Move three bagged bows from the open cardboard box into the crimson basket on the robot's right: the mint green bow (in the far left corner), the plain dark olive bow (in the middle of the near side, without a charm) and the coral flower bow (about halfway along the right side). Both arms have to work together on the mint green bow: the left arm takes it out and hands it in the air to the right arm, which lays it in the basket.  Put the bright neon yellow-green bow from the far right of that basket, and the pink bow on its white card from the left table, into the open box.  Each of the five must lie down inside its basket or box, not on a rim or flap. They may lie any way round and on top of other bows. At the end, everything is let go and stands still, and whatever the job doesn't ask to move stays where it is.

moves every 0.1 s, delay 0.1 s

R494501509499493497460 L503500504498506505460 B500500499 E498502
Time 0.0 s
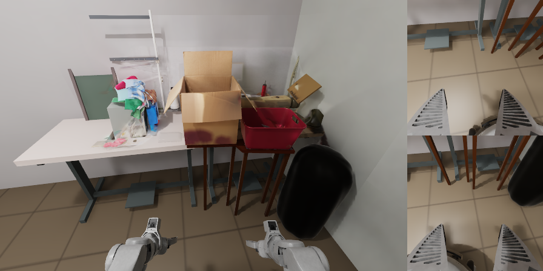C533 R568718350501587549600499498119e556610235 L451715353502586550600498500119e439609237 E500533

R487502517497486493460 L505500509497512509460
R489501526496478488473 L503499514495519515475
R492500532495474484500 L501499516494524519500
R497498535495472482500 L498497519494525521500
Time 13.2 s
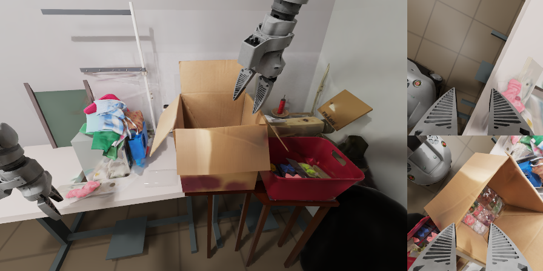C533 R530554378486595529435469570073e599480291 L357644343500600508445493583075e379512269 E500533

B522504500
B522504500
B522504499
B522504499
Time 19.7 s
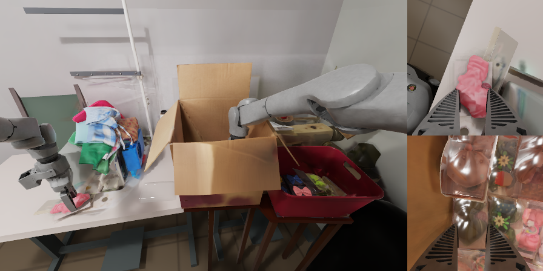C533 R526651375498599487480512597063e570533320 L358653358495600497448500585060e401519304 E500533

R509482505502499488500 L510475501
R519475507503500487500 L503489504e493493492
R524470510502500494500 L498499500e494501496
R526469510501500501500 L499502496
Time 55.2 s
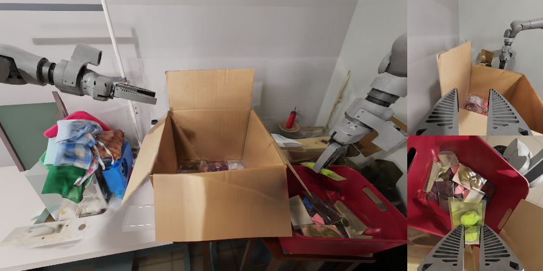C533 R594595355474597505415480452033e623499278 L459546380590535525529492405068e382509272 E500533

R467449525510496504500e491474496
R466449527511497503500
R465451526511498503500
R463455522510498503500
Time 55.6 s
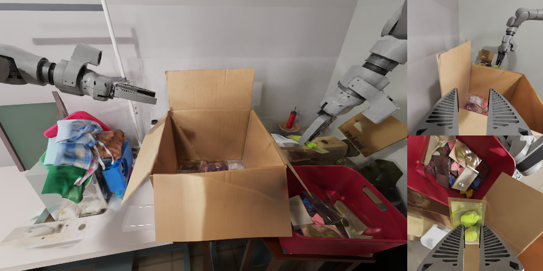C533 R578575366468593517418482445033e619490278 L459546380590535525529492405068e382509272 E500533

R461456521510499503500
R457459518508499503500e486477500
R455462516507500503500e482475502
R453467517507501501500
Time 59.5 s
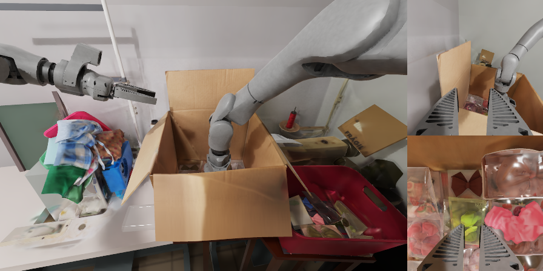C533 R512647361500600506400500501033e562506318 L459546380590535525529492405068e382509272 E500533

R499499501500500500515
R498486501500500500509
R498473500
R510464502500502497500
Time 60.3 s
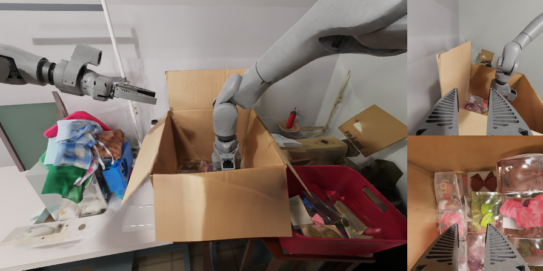C533 R525634363512599506401511505068e564498315 L458546380590535525529492405068e382509272 E500533

R531502505500503493500e510507502
R516502503501502497500
R504501501
hold
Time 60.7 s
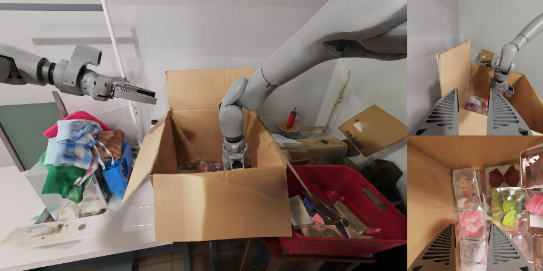C533 R536635364520598506402519509076e567499315 L458546380590535525529492405068e382509272 E500533

R500498502
R500498502
R500498502
R500498501
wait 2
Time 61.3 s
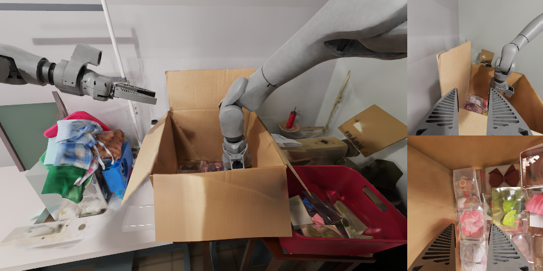C533 R536635364520598506402519509076e567499315 L458546380590535525529492405068e382509272 E500533

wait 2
R503510502500498501500
R505521503500497503500
R505525500499497502500
R503522499
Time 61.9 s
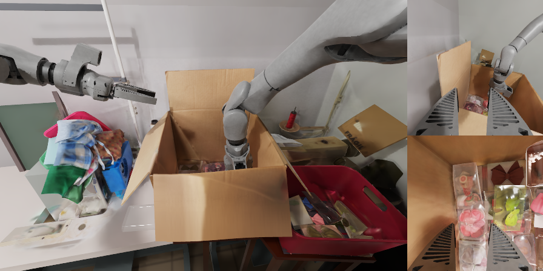C533 R538640366517598508402517505076e568502316 L458546380590535525529492405068e382509272 E500533

R501518498
R500515498e506514504
R499513499e507513503
R500512499
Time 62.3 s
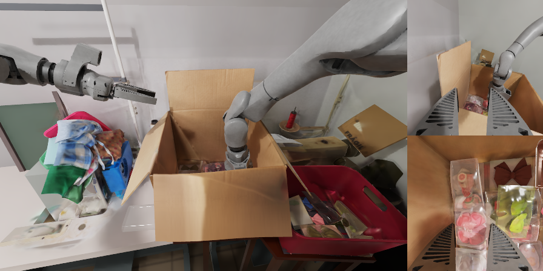C533 R538646366517598507402517505076e569506317 L458546380590535525529492405068e382509272 E500533

R500507499
R499503499
R499502499500500501495
R499502499500500501495
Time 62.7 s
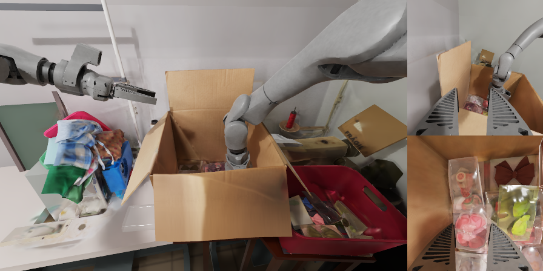C533 R538647366517598507402517505075e570508318 L458546380590535525529492405068e382509272 E500533

R499501499499500501492
R499501499499500500492
R499501499500500500492
R498500499500500500492
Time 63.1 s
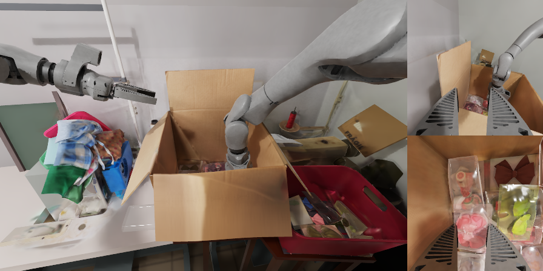C533 R538648366517598507402517505064e570508318 L458546380590535525529492405068e382509272 E500533

R499500499500500501492
R499500499500500501492
R500499499500500500492
R500499500500500500495
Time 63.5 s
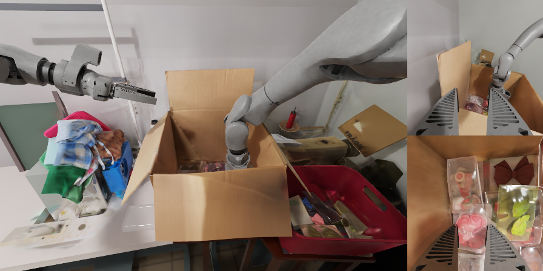C533 R538648366516598507401516505062e570508318 L458546380590535525529492405068e382509272 E500533

R500499500500500500506
R495490495
R491481489
R487469490
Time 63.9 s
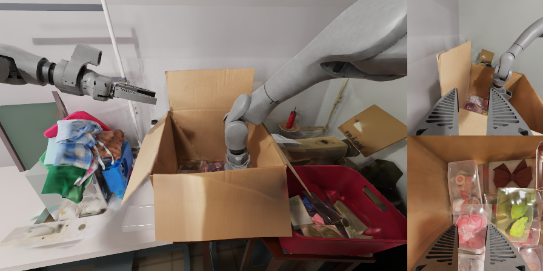C533 R536645363516598507401516505062e570505317 L458546380590535525529492405068e382509272 E500533

R486462491
R491475496
R498491500
hold
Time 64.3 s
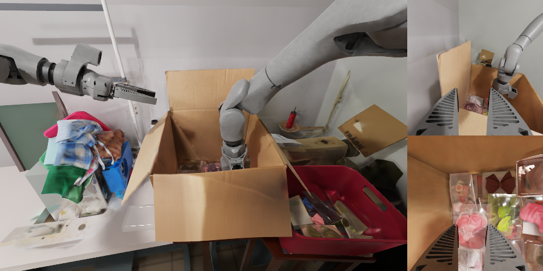C533 R533636361516598508401516505062e569497315 L458546380590535525529492405068e382509272 E500533

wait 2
R496483503500500501500
R492467508501499502500
R489449513504498503500
R488439514504498503500
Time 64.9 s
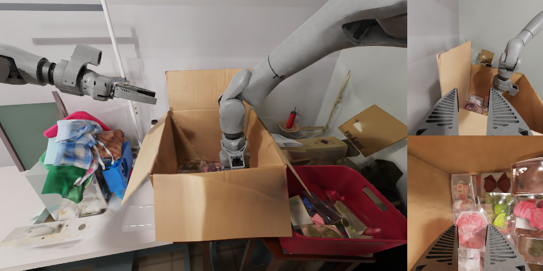C533 R530624363514599509401514503062e571492312 L458546380590535525529492405068e382509272 E500533

R489433511504498503500e513474484
R491431511505498503500e516475483
R496432507505499503500
R498431504505498503500
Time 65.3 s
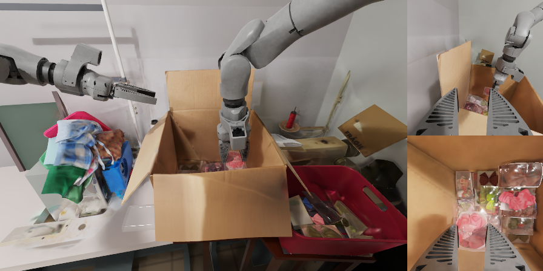C533 R527597366510598515401510501062e576481305 L458546380590535525529492405068e382509272 E500533

R502430502506497503500
R506430501506497503500
R517434498506498502500e527483473
R527437498506498502500e531486472
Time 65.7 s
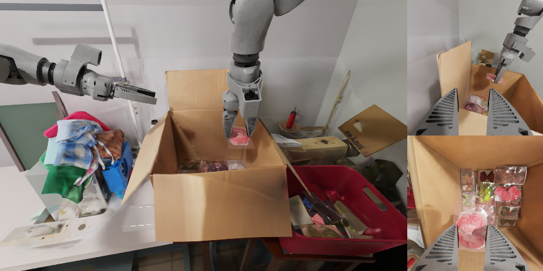C533 R530570366506597523400507498062e584472294 L458546380590535525529492405068e382509272 E500533

R544455496504499501500
R558469495503499499500
R563490494
R564504493499500499500
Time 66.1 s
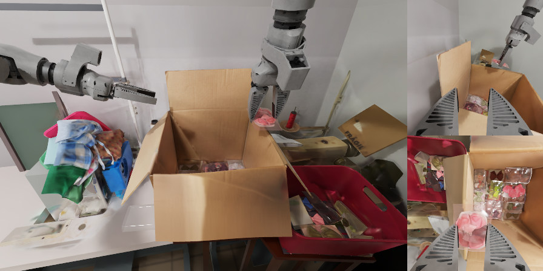C533 R551558363506596527400508496062e597471284 L458546380590535525529492405068e382509272 E500533

R559520491497500499500
R556530491496500498500
R549541489495501499500
R545549488494501499500
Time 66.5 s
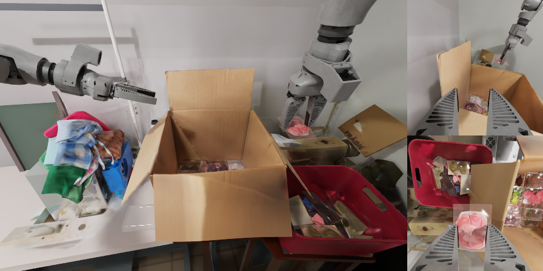C533 R575569360509597522401511496062e610480280 L458546380590535525529492405068e382509272 E500533

R541553486493500499500
R539555486493500499500
R537558485493500500500
R536559483493500500500
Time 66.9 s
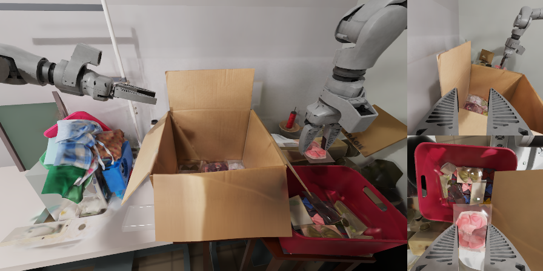C533 R591590355511598514401512495062e619492280 L458546380590535525529492405068e382509272 E500533

R535560482494501500500
R534560483494501500500
R533561483494501500500
R534560485495502499500
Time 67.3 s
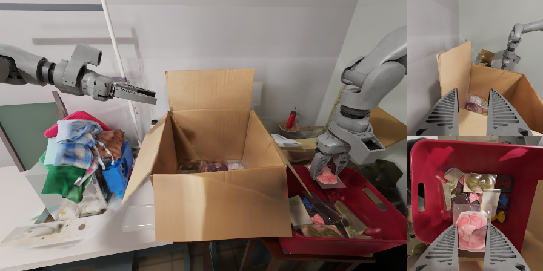C533 R606613350512599507401513494062e625507279 L458546380590535525529492405068e382509272 E500533

R532561488497502500500
R530562493
R522555495
R514547496
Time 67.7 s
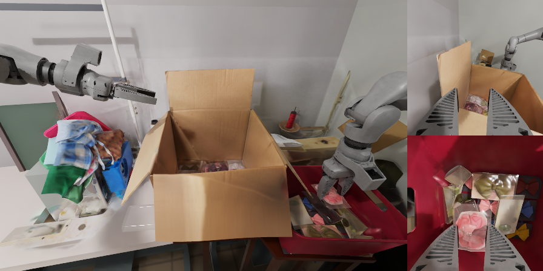C533 R617636347512599504401512495062e627518279 L458546380590535525529492405068e382509272 E500533

R507535498
R504526498
R502520500
R501518501
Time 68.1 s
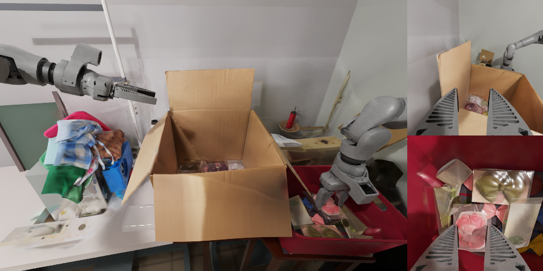C533 R618647347512599504401512496062e627523280 L458546380590535525529492405068e382509272 E500533

R502511501
R503504501
R502501501
R502501501
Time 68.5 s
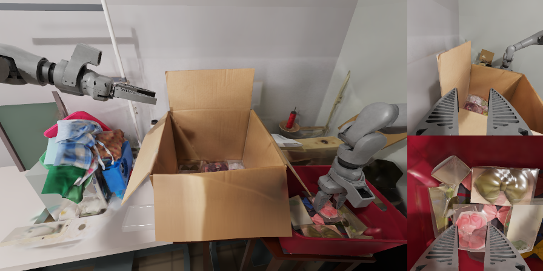C533 R618649347512599504401512496062e626524281 L458546380590535525529492405068e382509272 E500533

R502501501
R502501501
R502501501
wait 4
R500500500500500500515
R500499499500500500515
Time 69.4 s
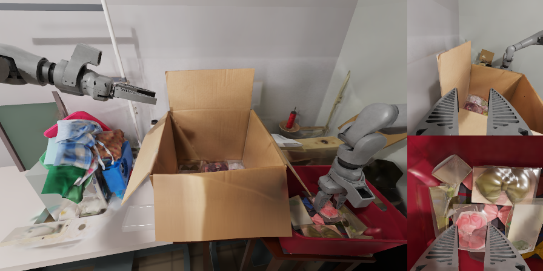C533 R619649347512599504401512496066e626524281 L458546380590535525529492405068e382509272 E500533

R500484499499500500509
R500470499
R498451501500501499500
R498439502
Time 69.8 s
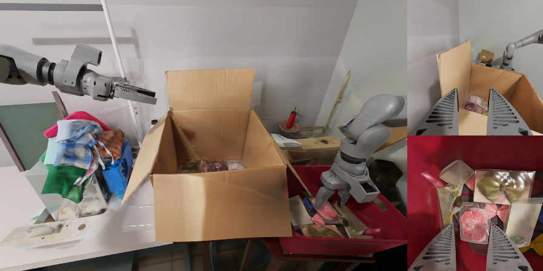C533 R619639346514599502401514496075e626520280 L458546380590535525529492405068e382509272 E500533

R497432504501500499500
R498431503
R499440503502500499500
R501451502
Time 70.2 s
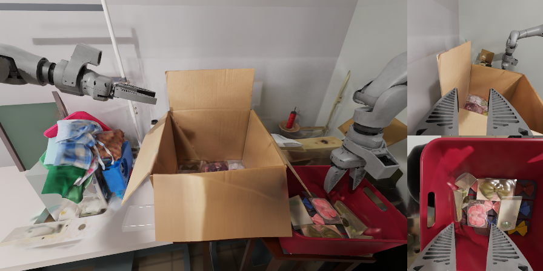C533 R619614347515599503401515497075e626511278 L458546380590535525529492405068e382509272 E500533

R500473501
R500490501
R499498498
R498499498
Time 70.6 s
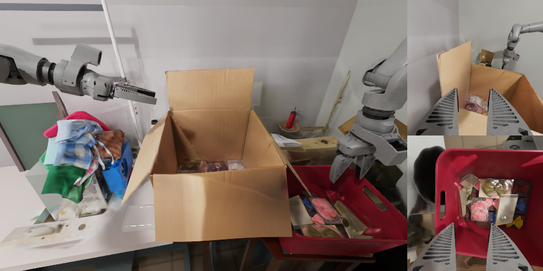C533 R619607348516599504401516497075e626506277 L458546380590535525529492405068e382509272 E500533

R498499498
R499499498
hold
hold
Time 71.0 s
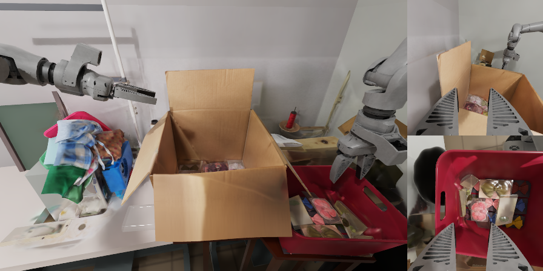C533 R619607347515599504401516497075e626506276 L458546380590535525529492405068e382509272 E500533

hold
hold
hold
hold
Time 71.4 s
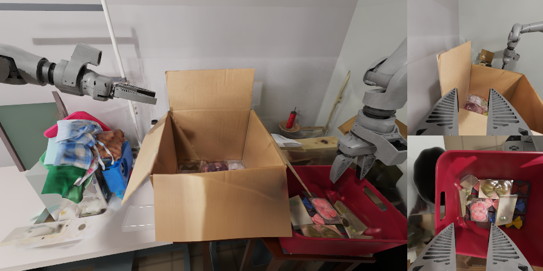C533 R619607347515599504401515497075e626506276 L458546380590535525529492405068e382509272 E500533

hold
hold
hold
hold
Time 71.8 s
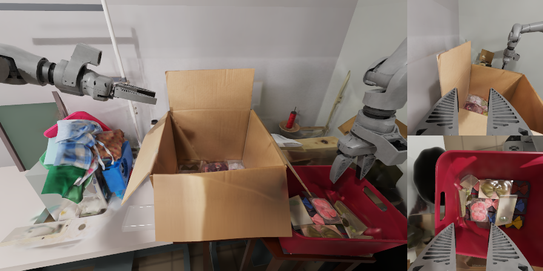C533 R619607347515599504401515497075e626506276 L458546380590535525529492405068e382509272 E500533

hold
hold
hold
hold
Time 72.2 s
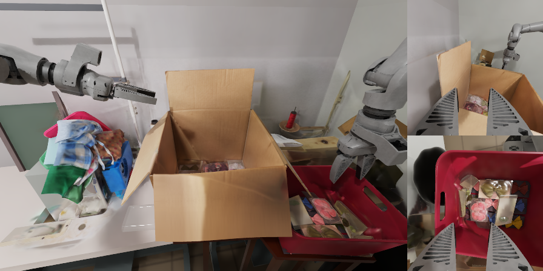C533 R619607347515599504401515497075e626506276 L458546380590535525529492405068e382509272 E500533

done
